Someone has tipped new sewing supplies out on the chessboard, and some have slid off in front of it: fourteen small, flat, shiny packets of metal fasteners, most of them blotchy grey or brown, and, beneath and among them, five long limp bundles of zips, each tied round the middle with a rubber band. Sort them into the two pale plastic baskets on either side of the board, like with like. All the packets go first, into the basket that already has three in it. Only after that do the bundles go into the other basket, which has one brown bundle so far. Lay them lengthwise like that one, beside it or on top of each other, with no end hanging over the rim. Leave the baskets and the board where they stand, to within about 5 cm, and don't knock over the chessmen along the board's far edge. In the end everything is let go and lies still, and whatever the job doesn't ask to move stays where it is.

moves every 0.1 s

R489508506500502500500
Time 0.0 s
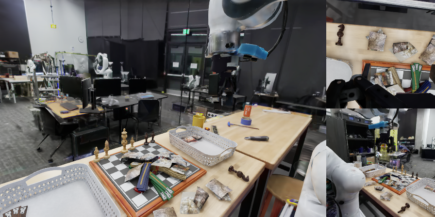C514 R554528373513599489432501427084e631473299

R479515512501505500500
R459529523502511501500
R443540531503515501500
R433548537503520501500
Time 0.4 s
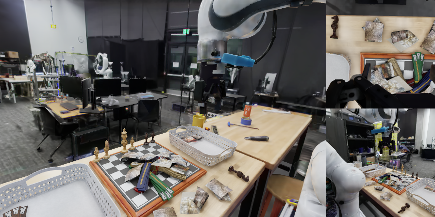C514 R544535378510599491425502433084e625470304

R429551540503523501500
R428551542503526501500
R428548543503527502500
R426545544503528502500
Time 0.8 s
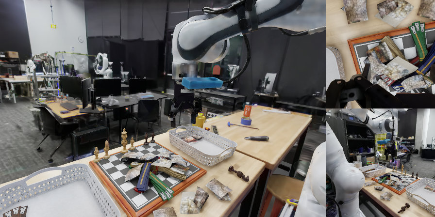C514 R524552389507600494412503453084e610465316

R425544545503529503500
R423544545503529503500
R423545546504528502500
R424545547504527502500
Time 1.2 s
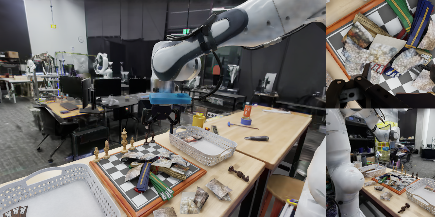C514 R503566399502600496402502480084e594466332

R424546548504525501500
R427544547503522501500
R430542545503519501500
R440534538503514501500
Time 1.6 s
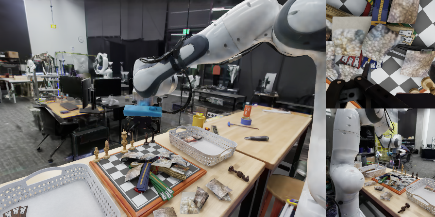C514 R484580410501600498400501501084e579472348

R449526530502509501500
R466513521502505501500
R478503515502503501500
R488497511502502500500
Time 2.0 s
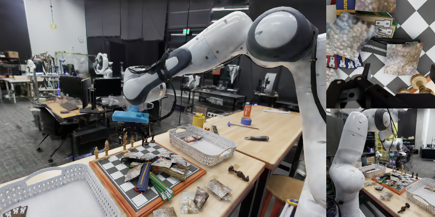C514 R475586415500600498400500505084e571479356

R493494508502502500500
R496494506
R497496505
R498497503
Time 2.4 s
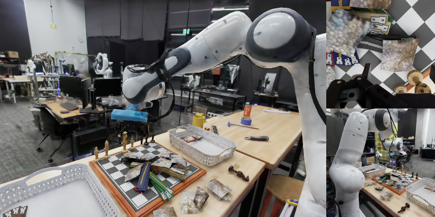C514 R474585416499600499400499507084e570479357

R499499502
hold
hold
hold
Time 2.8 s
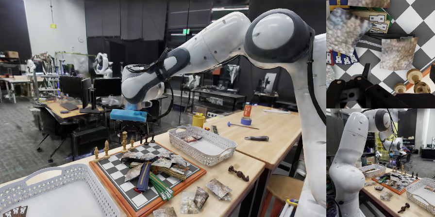C514 R473585417500600500400500507084e570479357

hold
hold
hold
hold
R496512503500502500500
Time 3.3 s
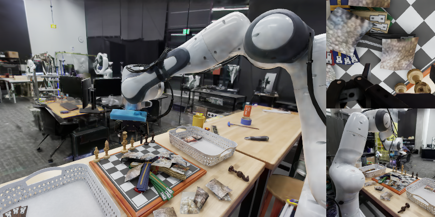C514 R473585417500600500400500507084e569480357

R492525506500505500500
R492536506500505500500
R491543506501504501500
R491540506501502502500
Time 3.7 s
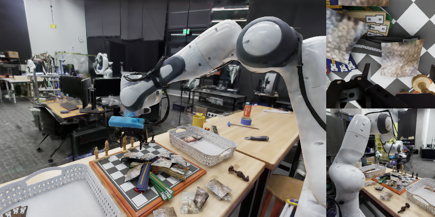C514 R473594417503600499401503512084e566483360

R492535505501501503500
R494524504501501503500
R495517503502501503500
R495509503502501502500
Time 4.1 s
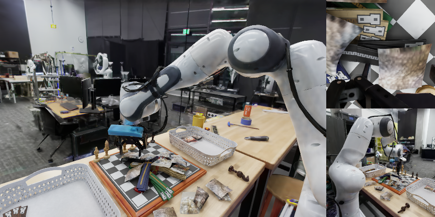C514 R472602418502600499401503512084e564486362

R496504502502500502500
R496501502502500503500
R496500502501500503500
R496501502501500503460
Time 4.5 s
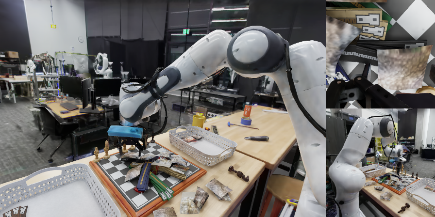C514 R472603418502600499401502512082e563486362

R496501502501500503460
R497501501501500502460
R499502500500500501460
R499503498500500501460
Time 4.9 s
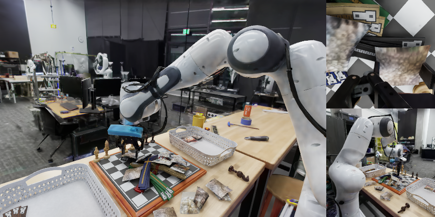C514 R471602419501600500401501512058e563486362

R499504496500500501460
R500504496500500501460
R500504496500500501460
R501504496
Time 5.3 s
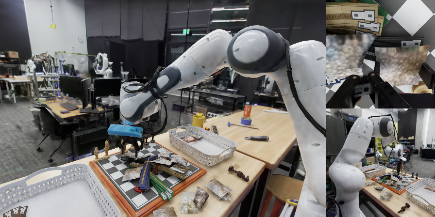C514 R471602419500600501401500512058e563486362

R501504496
R501504496
R501504496
R501504496
R501504496
R501504496
R501504496
R501504496
R501504496
R501504496
R501504496
R501504496
R501504496
R501489496
R501474495
R513449498499497500490
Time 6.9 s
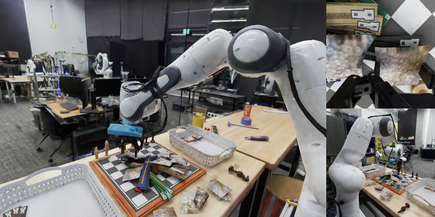C514 R471600420500600501401500512057e565485361

R525427500499495500490
R553428503498489499490
R578438507498483499490
R598462507497479498490
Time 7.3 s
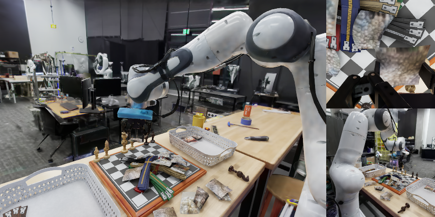C514 R481583425499600502400499502057e573478356

R609481505497476498490
R611492502497474498490
R608495501498472500490
R604495502499472501490
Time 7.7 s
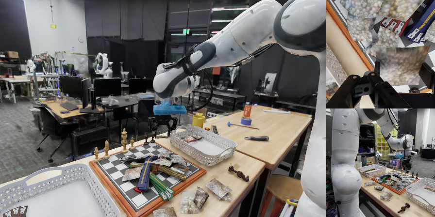C514 R512581431502600500403502477057e586470349

R601494502500472502490
R600493502500473502490
R598493503500474502490
R595498503500477502490
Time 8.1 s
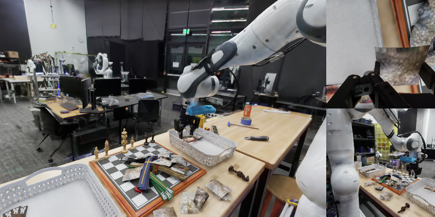C514 R542581436502600500412502453057e595467342

R593504504500479503490
R577525502501486503490
R561544501501491503490
R535554496500495502490
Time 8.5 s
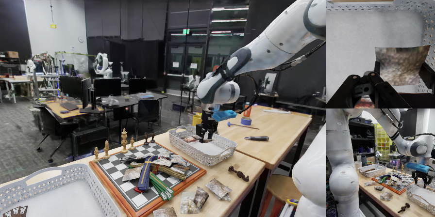C514 R566589439501600501418501442057e600466341

R516558495500496501490
R504548497500497501490
R500538499
R499521500499498502518
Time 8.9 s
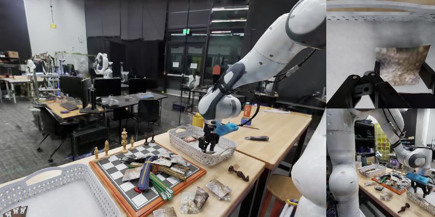C514 R569604438502600500419502441057e597468348

R498508501500498502518
R498500501500498502518
R498496501500498502512
R498496501
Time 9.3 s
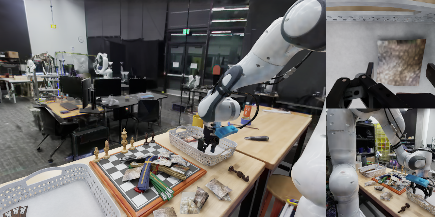C514 R569606438501600500419501441075e597468350

R498496501
R499496501
R499496501
R500497500
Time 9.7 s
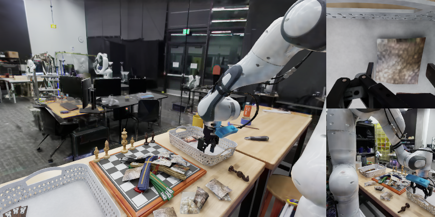C514 R569605439500600500420500440075e597468350

R500497500
R500498499
R500498499
R500499498
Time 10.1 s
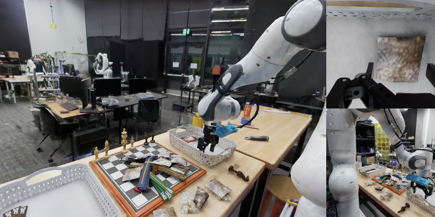C514 R568605439500600501420500440075e597468349

R501500498
R501500498
R501500498
R501500498
R501500498
R500500498
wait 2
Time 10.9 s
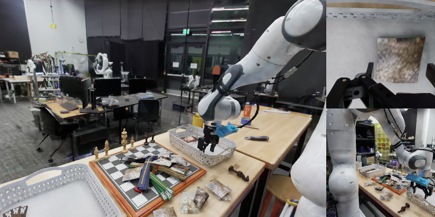C514 R569605439500600500420500440075e597468349

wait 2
R500485500
R500470500
R492445495501492500493
R485426491501484500493
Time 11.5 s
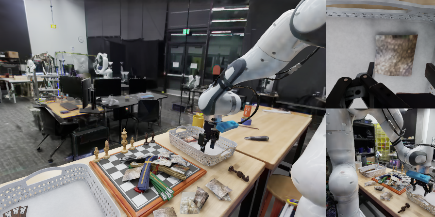C514 R567596438499600499422499437070e599467344

R464431478501473499495
R447443466502466499500
R432468456502461499500
R425488451502459498500
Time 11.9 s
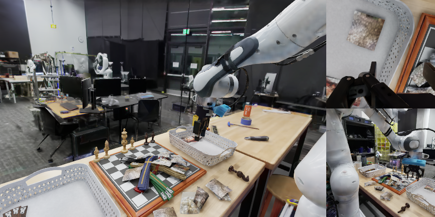C514 R551578427498600500448499415068e602465331

R429501453501463498500
R433507455501467498500
R448507466500476499500
R459506475500484499500
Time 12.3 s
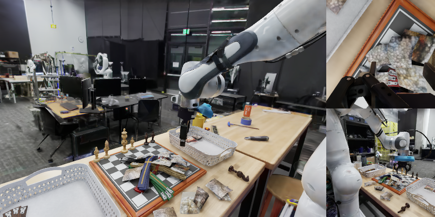C514 R531578413500600500477500403068e601464328

R477506488500492500500
R487505498500496500500
R494505503
R495505504
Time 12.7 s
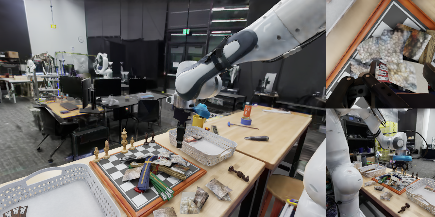C514 R528578410500600500482500402068e601464328

R495505504
R495505504
R495505505
R495504505
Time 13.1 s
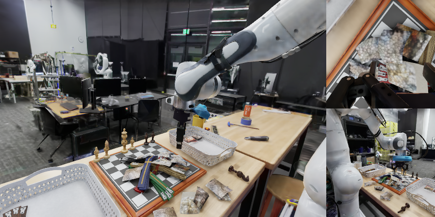C514 R527579410501600500482500402068e600465329

R495502505
R497501505
R498500504
R500500502
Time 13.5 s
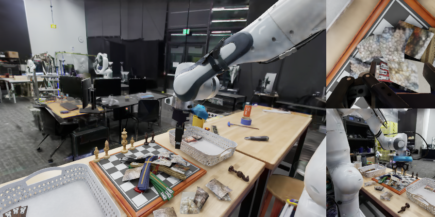C514 R526580411500600500482500402068e599465330

hold
hold
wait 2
R505512500498502500508
R509524501496504501508
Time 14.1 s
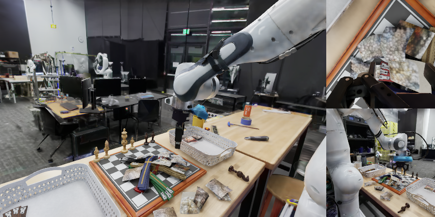C514 R526580411500600499482499402073e599465331

R509536501495504501505
R507545499495504501500
R503545496496503501500
R500542495497502501500
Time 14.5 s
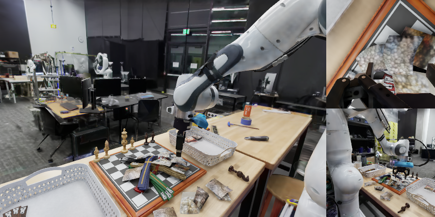C514 R529592412500600496479496402076e595466336

R499534494498502502500
R499528494
R499521494
R499516494
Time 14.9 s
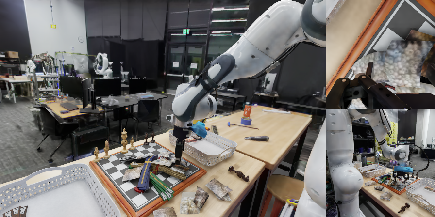C514 R529600412500600496478496402076e592467341

R499509494
R500505494
R500503494
R500502494
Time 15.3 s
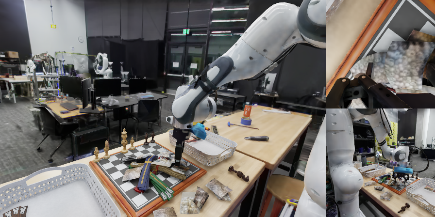C514 R528601412500600496478496402076e591467342

R500502494499501501460
R500502494499501501460
R500501495499501501460
R501502496499500500460
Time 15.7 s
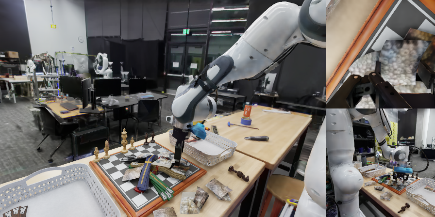C514 R528601412498600495478495403054e591467341

R503504496499500500460
R503504496499500500460
R503504496499500500460
R503504496499500500460
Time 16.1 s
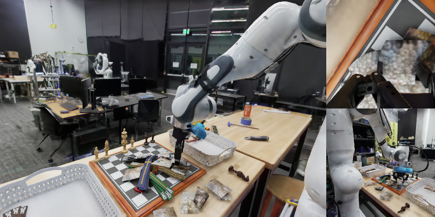C514 R528601411498600495478495403051e592467341

R503504496
R503504496
R503504496
R503504496
R503505496
R503505496
R503505496
R503505496
R503505496
R503505496
R503505496
R503505496
R503505496
R503505496
R504490497
R504475498
R515452506499505499490
R526431514500510499490
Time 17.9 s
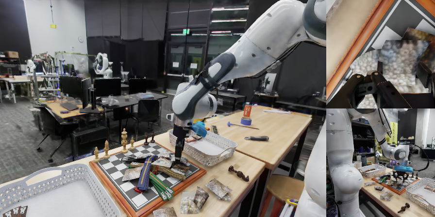C514 R529596412498600495477494403050e594466339

R548433530501518499490
R566444540501524498490
R580466545501529497490
R585482547501531496490
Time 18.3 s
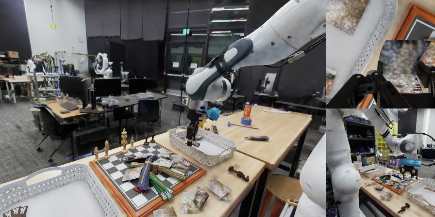C514 R546582425496600498456496410050e601465333

R584491548500532495490
R582494548500532495490
R579501550500530496490
R577508552500528496490
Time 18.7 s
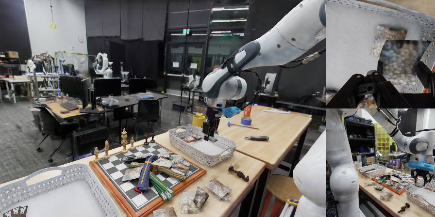C514 R570582439496600500431497428050e604465336

R564530546500521496490
R551549541500515496490
R530559528500509496490
R514561519499505497490
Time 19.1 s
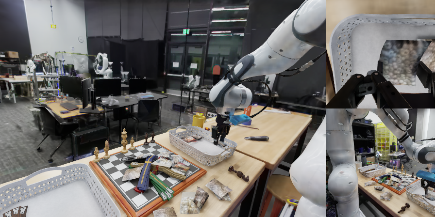C514 R586595448499600501421500439050e601467347

R504549513499503498490
R501536510
R499518508500501500518
R498505508500500501518
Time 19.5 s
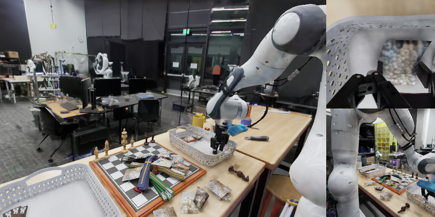C514 R587607449501600500420500440051e598470356

R497498507500500501518
R497496507500500501517
R497496506500500500510
R498496506
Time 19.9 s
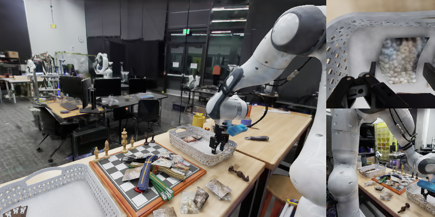C514 R586607450500600500420500440068e598471356

R498497505
R500499503
hold
R502501499
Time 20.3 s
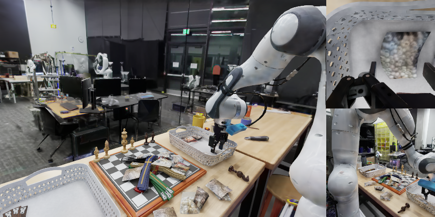C514 R586606451500600501420501440068e598471357

R501501498
hold
hold
hold
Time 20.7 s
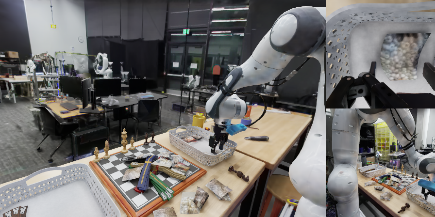C514 R586606451500600500420500440068e598471357

hold
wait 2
R501485500
R501471500
R495447496501504500516
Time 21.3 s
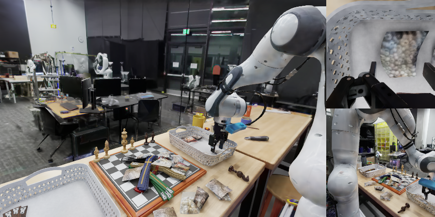C514 R586604451500600499420499441069e598470355

R490427491501507500516
R470427477502515500513
R452434465502521500500
R436458453501527499500
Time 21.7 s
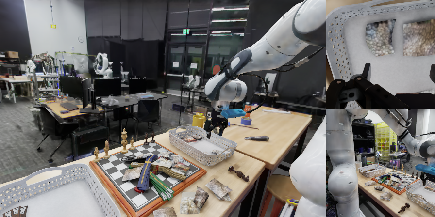C514 R576584448499600499411499455084e601467344

R428479447501531499500
R427495444501534499500
R429502444501536498500
R431503446501537498500
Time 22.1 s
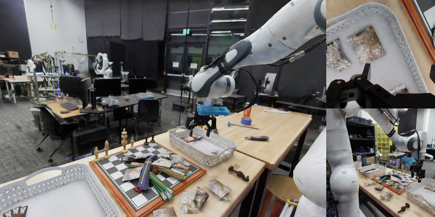C514 R551580433500600498401499488084e600465336

R432502448502537499500
R432500450502535499500
R432500451502534500500
R435499454502530500500
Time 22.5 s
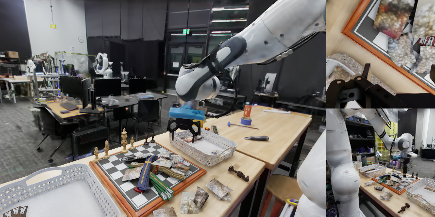C514 R529581417501600498403502524084e597465333

R437499459502526501500
R448499470502518501500
R458501478501511501500
R475503490501506501500
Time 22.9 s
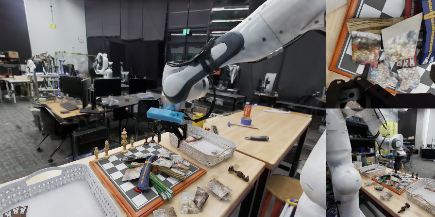C514 R514580406501600500409501541084e595465332

R487504498500503500500
R494504502
R496503502
R497502502
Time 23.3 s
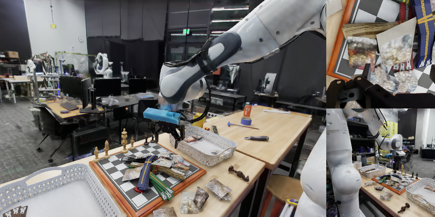C514 R512580406500600499410501543084e594466333

R498502501
R499502501
hold
hold
